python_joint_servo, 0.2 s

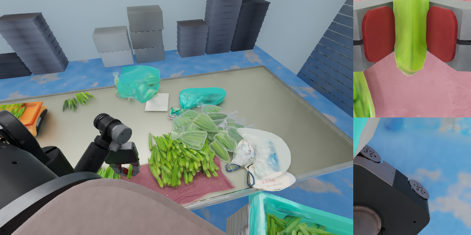R joints -108 88 -69 134 10 -117 -144, 143 -562 67, 0 0 -100, -79 -61 0, 106. L joints -79 -102 103 -126 14 119 -38, 218 426 47, -3 -2 -100, 52 -85 0, 19. Torso joints 206. Base. Head 30 48. Camera 66 41 862, 57 34 -75, 51 -86 -1
right.servo_j([-1.883, 1.531, -1.199, 2.335, 0.172, -2.046, -2.518])
right.gripper.move(0.106)
left.servo_j([-1.383, -1.779, 1.797, -2.206, 0.248, 2.077, -0.659])
left.gripper.move(0.019)
torso.move(0.206)
base.move(0.000, 0.000, 0.000)
head.move(0.525, 0.840)

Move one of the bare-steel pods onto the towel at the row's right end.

left.servo_j([-1.326, -1.871, 1.816, -2.240, 0.354, 2.061, -0.776])
left.gripper.move(0.018)
head.move(0.525, 0.839)
